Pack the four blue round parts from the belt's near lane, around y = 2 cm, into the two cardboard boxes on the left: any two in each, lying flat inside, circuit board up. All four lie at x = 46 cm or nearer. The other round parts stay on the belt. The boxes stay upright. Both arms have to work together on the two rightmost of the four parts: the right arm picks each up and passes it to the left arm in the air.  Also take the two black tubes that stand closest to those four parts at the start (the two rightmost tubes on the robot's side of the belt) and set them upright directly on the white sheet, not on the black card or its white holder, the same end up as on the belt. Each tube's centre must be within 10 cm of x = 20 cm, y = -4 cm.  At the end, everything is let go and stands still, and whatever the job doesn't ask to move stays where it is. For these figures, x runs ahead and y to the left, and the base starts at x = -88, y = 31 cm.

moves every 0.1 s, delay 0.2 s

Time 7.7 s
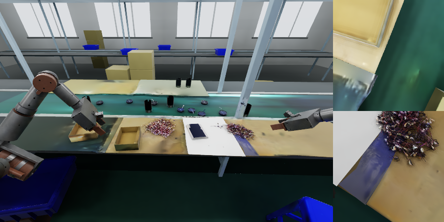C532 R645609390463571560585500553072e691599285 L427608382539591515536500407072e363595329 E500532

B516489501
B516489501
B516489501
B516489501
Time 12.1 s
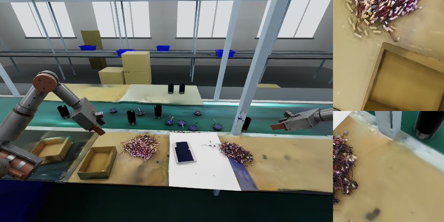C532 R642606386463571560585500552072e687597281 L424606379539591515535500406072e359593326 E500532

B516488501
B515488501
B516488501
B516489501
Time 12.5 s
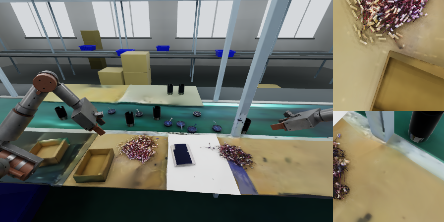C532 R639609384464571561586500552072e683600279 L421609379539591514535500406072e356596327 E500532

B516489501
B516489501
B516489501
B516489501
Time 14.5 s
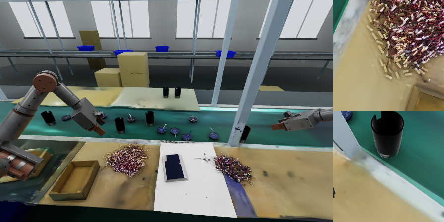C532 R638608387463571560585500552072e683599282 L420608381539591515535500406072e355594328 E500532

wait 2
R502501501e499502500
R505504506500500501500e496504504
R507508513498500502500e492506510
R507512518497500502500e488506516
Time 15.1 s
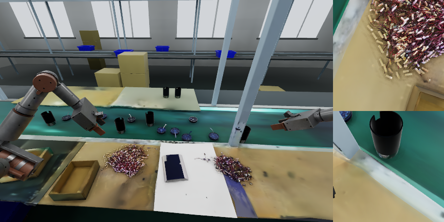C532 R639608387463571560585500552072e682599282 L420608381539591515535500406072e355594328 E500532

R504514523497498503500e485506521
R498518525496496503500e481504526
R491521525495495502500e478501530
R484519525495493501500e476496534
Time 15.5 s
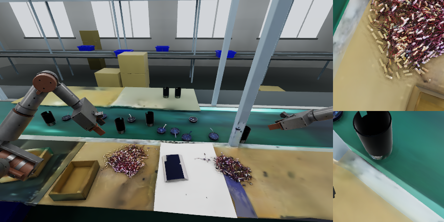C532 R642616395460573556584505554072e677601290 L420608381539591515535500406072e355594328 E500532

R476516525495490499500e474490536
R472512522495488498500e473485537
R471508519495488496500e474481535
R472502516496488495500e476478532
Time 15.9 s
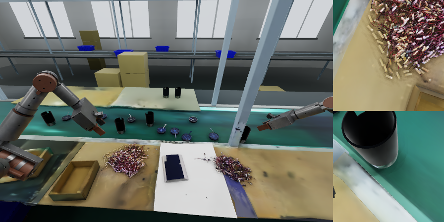C532 R635625405454578543577510563072e667599304 L420608381539591515535500406072e355594328 E500532

R476497513498489495500e479477526
R482495510499491495500e483479520
R488495507499494496500e487482515
R493495504499497498500e492489509
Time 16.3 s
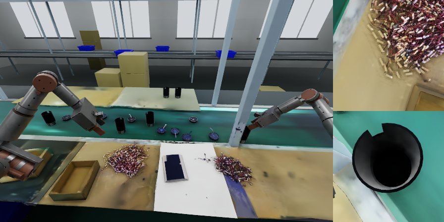C532 R625627411454583531566508575072e658591316 L420608381539591515535500406072e355594328 E500532

R497497501e496495504
hold
hold
hold
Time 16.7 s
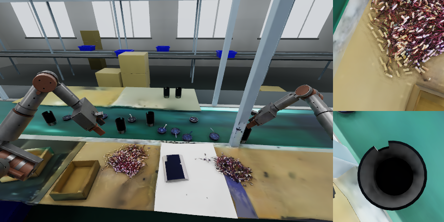C532 R622626413455585528563508578072e655587319 L420608381539591515535500406072e355594328 E500532

hold
R499506501501499500500
R498512501
R498508500
R498507500501500499500
R497511501502500499500
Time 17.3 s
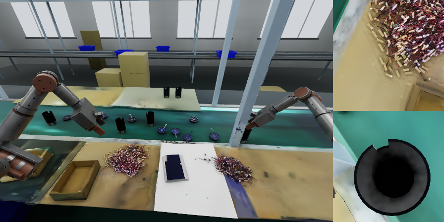C532 R622629413455585528562507578072e655589319 L420608381539591515535500406072e355594328 E500532

R499509500
R499508500501500500500
R498510501
R498512501501501500500
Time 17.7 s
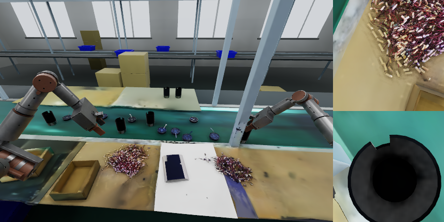C532 R621633413456585529562505578072e655591318 L420608381539591515535500406072e355594328 E500532

R498510501502501500500
R498511500
R499511501501501500500
R500508501
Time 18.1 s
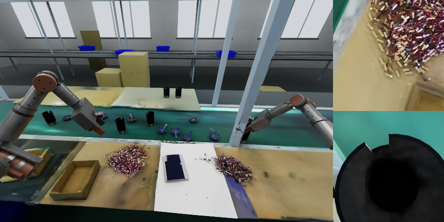C532 R620637414456584532562503578072e655594316 L420608381539591515535500406072e355594328 E500532

R500506500
R500502500501500501495
R500500500501500500495
R501501499500500500493
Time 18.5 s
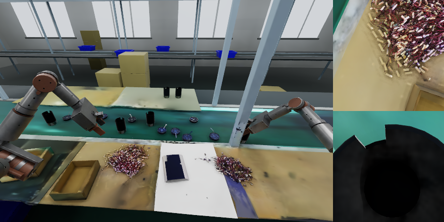C532 R620640414456583533563502577070e655596315 L420608381539591515535500406072e355594328 E500532

R500500500500500500493
R500500500500500500493
R500499500500500500495
R500500500500500500495
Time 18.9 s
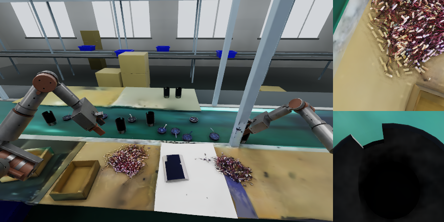C532 R620640414456583534563502577065e656596315 L420608381539591515535500406072e355594328 E500532

R500485503500500500507
R500470506
R499463508
R499463508
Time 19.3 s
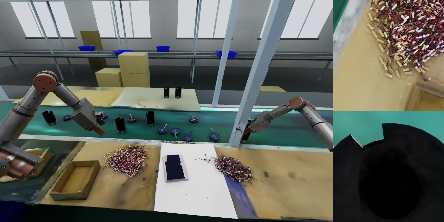C532 R620637415456584533563502578065e655594316 L420608381539591515535500406072e355594328 E500532

R499478505
R499493502
hold
hold
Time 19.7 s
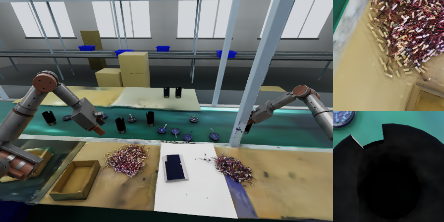C532 R620625417456583534563501578065e654588319 L420608381539591515535500406072e355594328 E500532

hold
R502498495500500500509
R504496489
R505497488
R505497488
R505497487
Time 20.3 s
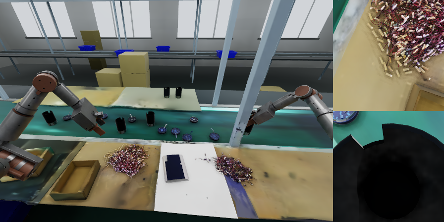C532 R621624414456583534563502578065e656589317 L420608381539591515535500406072e355594328 E500532

R506497487
R506497487
R505497488501500499500
R504497488
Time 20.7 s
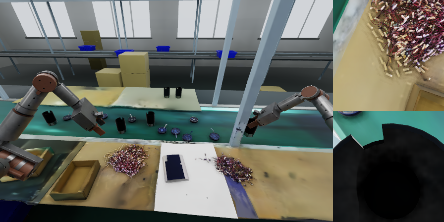C532 R622623409456583534563502578065e662590313 L420608381539591515535500406072e355594328 E500532

R503498487
R503498487
R503497486
R503497487
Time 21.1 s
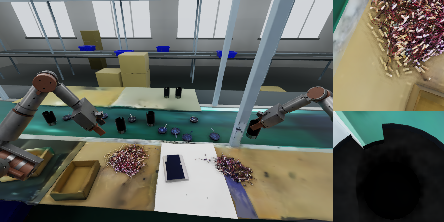C532 R624622403457583534563501578065e667590308 L420608381539591515535500406072e355594328 E500532

R503498487
R503498487
R503498487501500499500
R500498487
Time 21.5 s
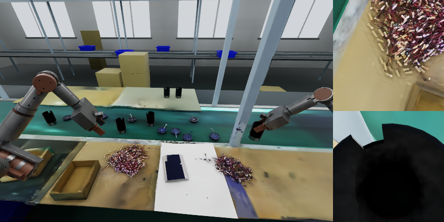C532 R624620397457583534563501578065e671590304 L420608381539591515535500406072e355594328 E500532

R498499487
R498499487
R498498487
R497498487
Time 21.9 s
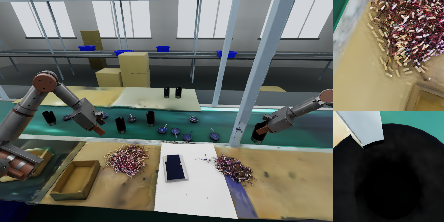C532 R624619392457583535563499578065e676588299 L420608381539591515535500406072e355594328 E500532

R497499486
R498499486
R498499488
R495499490
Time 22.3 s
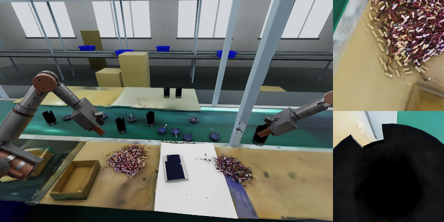C532 R622619386457583535563499578065e679586294 L420608381539591515535500406072e355594328 E500532

R492499491
R490499491500501500500
R490499491
R490499491
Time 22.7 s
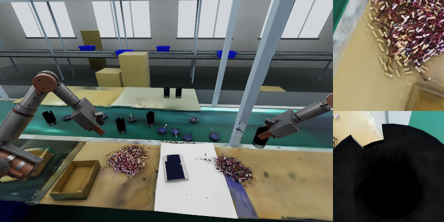C532 R619618381458583535563499577065e682584291 L420608381539591515535500406072e355594328 E500532

R490499491500501500500
R490498491
R492499492
R490499496500501500500
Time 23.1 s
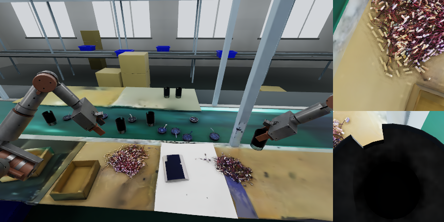C532 R615618378458583536564500576065e683583290 L420608381539591515535500406072e355594328 E500532

R487500499500502500500
R486499500500502500500
R486499500
R485498500500502500500
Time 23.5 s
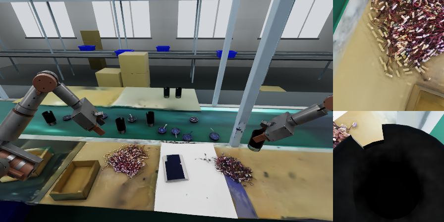C532 R610618376459583537566499575065e682584291 L420608381539591515535500406072e355594328 E500532

R485498500
R486499500501502501500
R487499500
R487499500500501500500
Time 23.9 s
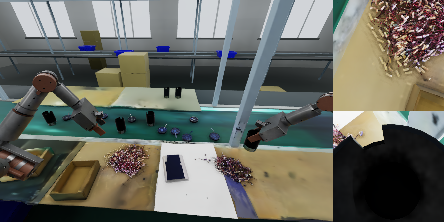C532 R604617376460583538569500573065e678587295 L420608381539591515535500406072e355594328 E500532

R485499501500502500500
R485499501
R486499500500501500500
R486499501500502500500
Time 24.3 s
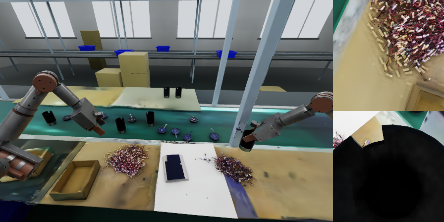C532 R598618376461583539571500571065e675590298 L420608381539591515535500406072e355594328 E500532

R485498501
R485499501500502500500
R486499501
R486499501501501501500
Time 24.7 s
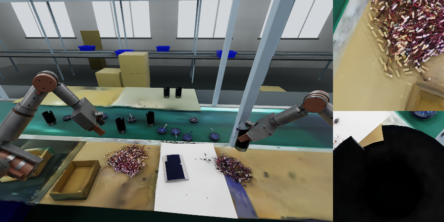C532 R592618377462583540573499569065e671592302 L420608381539591515535500406072e355594328 E500532

R486499502501502501500
R486500502
R485499502500501500500
R486500502500502500500
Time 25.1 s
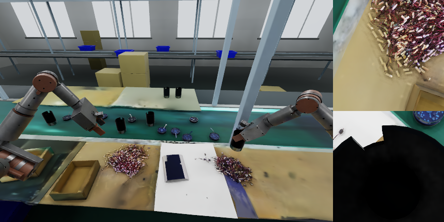C532 R587618377463583542574499567065e666595306 L420608381539591515535500406072e355594328 E500532

R486500502
R486500501500501500500
R486499502500502500500
R486499503
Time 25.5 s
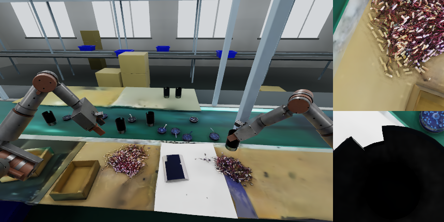C532 R581618378464583543576499565065e661597310 L420608381539591515535500406072e355594328 E500532

R486500503500501500500
R486500502500502500500
R485500502
R486500503500501501500
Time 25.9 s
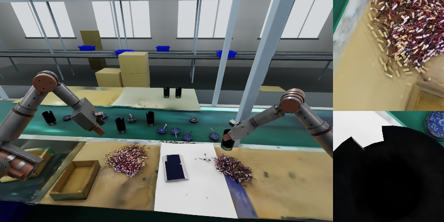C532 R575618379466583544578499563065e656598314 L420608381539591515535500406072e355594328 E500532

R486500503e490498507
R486501503500502500500
R487500503
R486499503
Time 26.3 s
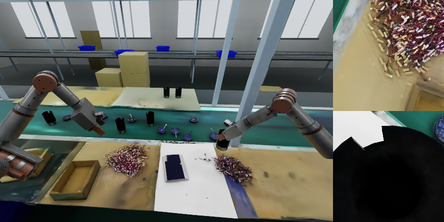C532 R569619380466583544579499561065e651599317 L420608381539591515535500406072e355594328 E500532

R486500504500501500500
R486501504500502500500
R486501503
R486501503500501500500
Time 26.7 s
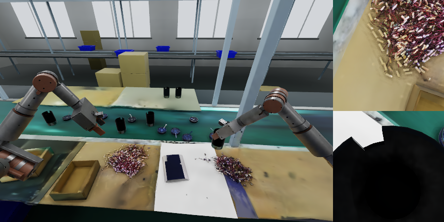C532 R563619382467583545580499560065e645600320 L420608381539591515535500406072e355594328 E500532

R486500504500502500500
R486500504
R487500503500501501500
R487501503
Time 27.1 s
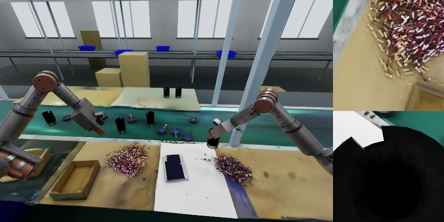C532 R558620384469583546582499558065e639600322 L420608381539591515535500406072e355594328 E500532

R487501504500501500500
R486500504500502500500
R486500503
R486501503500501500500
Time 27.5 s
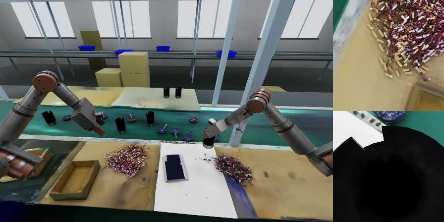C532 R552621385469583546583499556065e634601324 L420608381539591515535500406072e355594328 E500532

R486501504
R486500504500502500500
R487501503
R486501503
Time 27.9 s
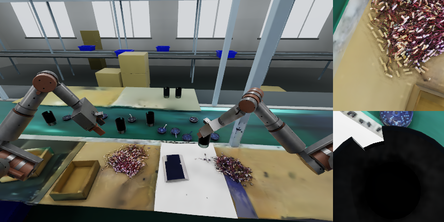C532 R546621387470583547584499554065e628601326 L420608381539591515535500406072e355594328 E500532

R487502503500501500500
R487503503500502500500
R487503503
R486502503500501500500
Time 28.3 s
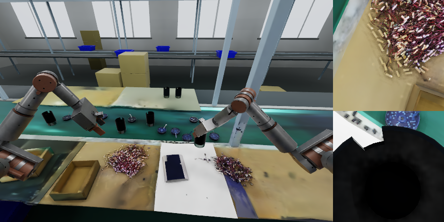C532 R541622389472583547585499552065e622602327 L420608381539591515535500406072e355594328 E500532

R486503504
R486503504500501500500
R493501502
R495505501
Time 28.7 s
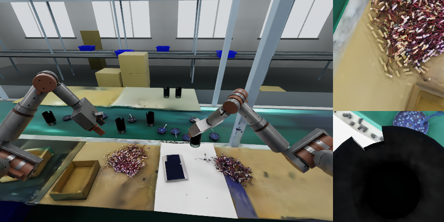C532 R536624390473583548586499551065e617602328 L420608381539591515535500406072e355594328 E500532

R494510502
R493511501
R493512501
R496507501
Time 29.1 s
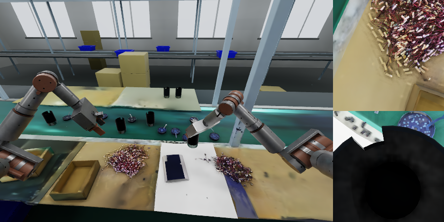C532 R533626391473583548587499550065e614603328 L420608381539591515535500406072e355594328 E500532

R498507500
R498511501
R498510500
R499509500
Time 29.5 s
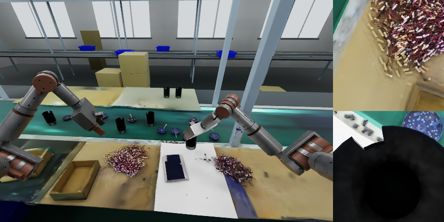C532 R531630392473583548587499550065e613605327 L420608381539591515535500406072e355594328 E500532

R500509500
R500508499
R500507500
R500503500500500501514
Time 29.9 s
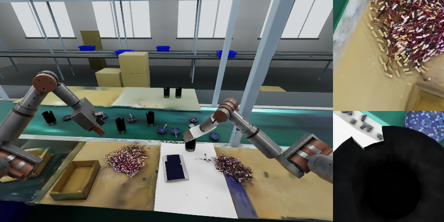C532 R531634392473583548587499550065e613607326 L420608381539591515535500406072e355594328 E500532

R500500500500500500507
hold
hold
hold
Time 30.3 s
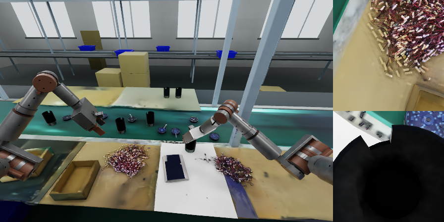C532 R531636392473583548587499550071e613607326 L420608381539591515535500406072e355594328 E500532

hold
R500491500
R500482500
R500478500501500501500
R500478500
R500468503
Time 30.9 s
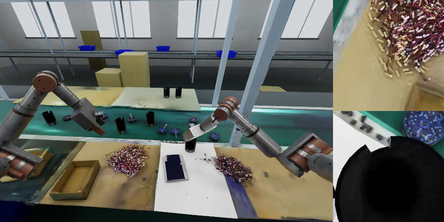C532 R531632392473583548587499550071e612605327 L420608381539591515535500406072e355594328 E500532

R499457506501502500500
R497464515505507502500
R496476522508511504500
R496482524509513503500
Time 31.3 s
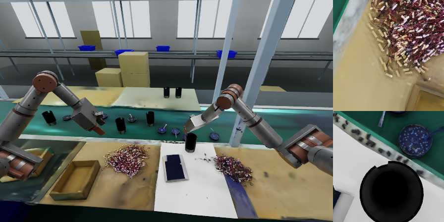C532 R531617394474582551588499547071e610598330 L420608381539591515535500406072e355594328 E500532

R496483525509513503500
R495482525509512503500
R496482525509512503500
R497490513505506502500
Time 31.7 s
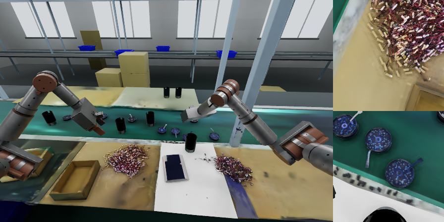C532 R529609405482573566596498529071e605596332 L420608381539591515535500406072e355594328 E500532

R498498502
hold
hold
B502504503
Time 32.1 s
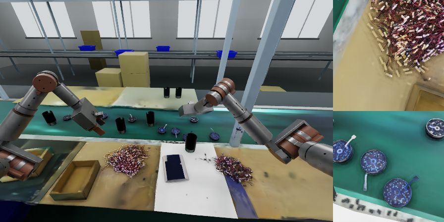C532 R529606410486568572598499521071e601595332 L420608381539591515535500406072e355594328 E500532

B503508505
B504513508
B505517509
B506518510
B506519511
B506519511
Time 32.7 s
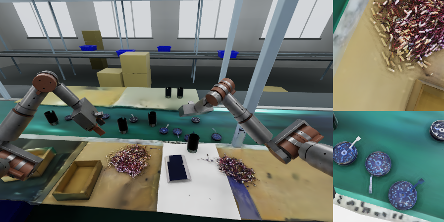C532 R524601412485568572598499521071e598590334 L416603381539591515536500407072e352590327 E500532

B506519510
B506519510
B506518511
B506518511
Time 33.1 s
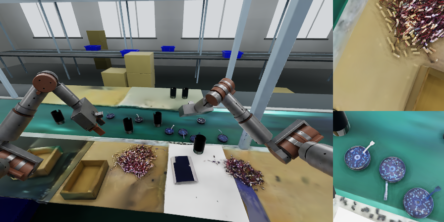C532 R526607412485568572598499522071e599597334 L417609381539591515536500407072e353596327 E500532

B506518511
B506518511
B506519510
B506519511
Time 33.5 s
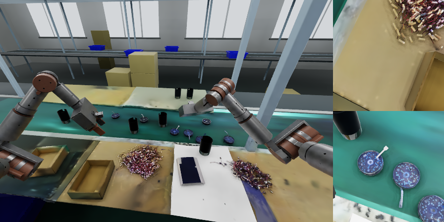C531 R531602412485568572598499521071e604592334 L423604381539591515536500407072e358591327 E500532

B505519511
B505519511
B506519511
B506518511
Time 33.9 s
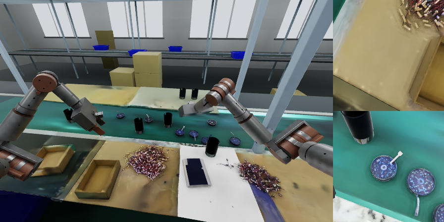C532 R528605408485568572598499521071e601594330 L420607378539591515535500406072e355593325 E500532

B506518510
B506518510
B506518510
B506519511
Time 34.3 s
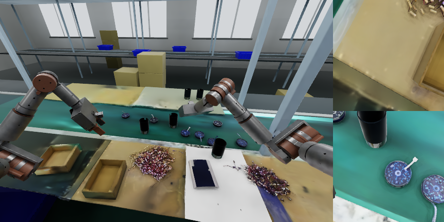C532 R531604410485568572598499521071e604593332 L423606380539591515536500407072e358593326 E500532

B506519511
B506519511
B506519511
B506518511
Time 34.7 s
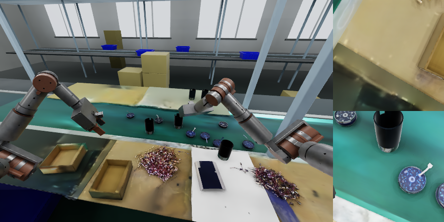C531 R529606410486568572598499520071e601595331 L420608381539591514534500406072e355594329 E500532

B506518510
B506518510
B506518511
B506519511
